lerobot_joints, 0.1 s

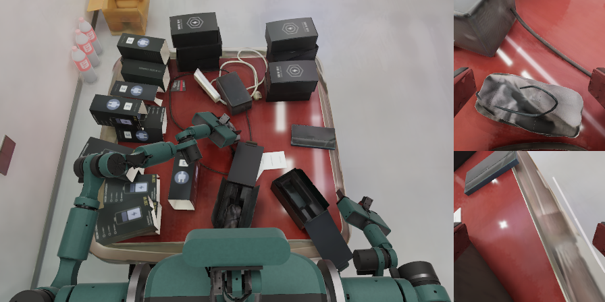R joints 78 -101 78 132 -15 -63 -147, 332 -402 86, 80 3 -60, -30 -84 -45, 86. L joints -13 99 57 -59 -109 0 -27, 641 -6 70, 52 -54 -66, -72 -69 0, 77. Camera -38 11 1183, 46 0 -89, -2 -100 -1
{"right_j1.pos": 78.4, "right_j2.pos": -100.7, "right_j3.pos": 77.7, "right_j4.pos": 132.0, "right_j5.pos": -14.9, "right_j6.pos": -63.3, "right_j7.pos": -146.5, "right_grip.pos": 100, "left_j1.pos": -12.8, "left_j2.pos": 98.9, "left_j3.pos": 56.7, "left_j4.pos": -58.9, "left_j5.pos": -108.7, "left_j6.pos": 0.0, "left_j7.pos": -26.8, "left_grip.pos": 89}

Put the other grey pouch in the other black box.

{"right_j1.pos": 78.4, "right_j2.pos": -100.7, "right_j3.pos": 77.7, "right_j4.pos": 132.0, "right_j5.pos": -14.9, "right_j6.pos": -63.3, "right_j7.pos": -146.5, "right_grip.pos": 100, "left_j1.pos": -13.4, "left_j2.pos": 96.9, "left_j3.pos": 52.8, "left_j4.pos": -60.4, "left_j5.pos": -106.8, "left_j6.pos": 2.1, "left_j7.pos": -25.2, "left_grip.pos": 100}
